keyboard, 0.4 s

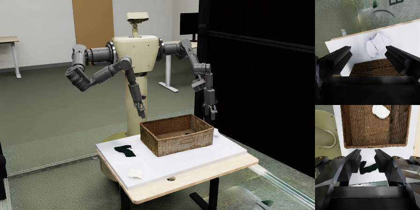R -94 664 1645, 23 97 4, 41 -6 -91, 31. L 354 763 1850, 9 100 2, 29 0 -96, 75. Camera 874, 0 34 94, 100 0 0

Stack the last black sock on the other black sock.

R> d27 f6 s1 i1 e2 l3 L> z3
